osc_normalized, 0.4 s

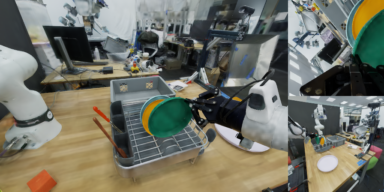R 453 330 259, 92 25 -30, -39 62 -68, 3. Camera 180 578 496, 80 -24 -54, -28 -96 2

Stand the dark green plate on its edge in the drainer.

[0.000, 0.000, -0.010, 0.000, 0.000, 0.000, 1.00]
